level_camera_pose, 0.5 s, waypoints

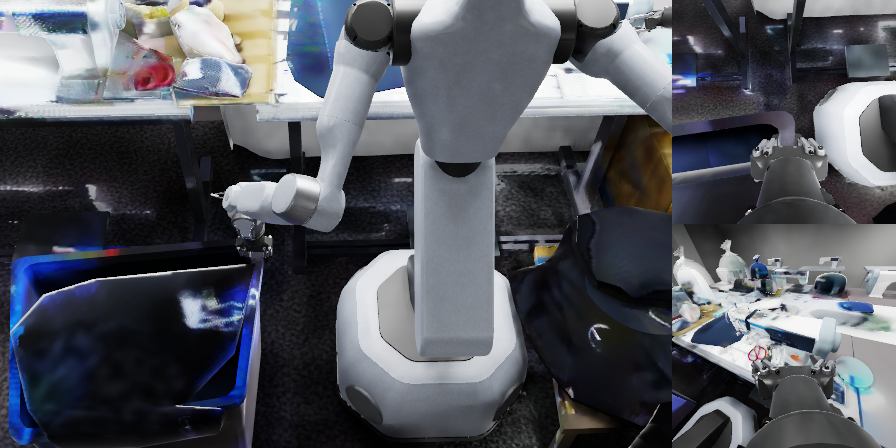R 699 1140 1511, -36 61 71, 90 2 43, 90. L -201 1647 1167, 3 99 14, 100 -3 -1, 34. Camera 1385, 0 79 62, 100 0 0
R675785628464561571590502543090 L450912542503599514600497499034

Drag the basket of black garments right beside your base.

L457911548507598519600493498031
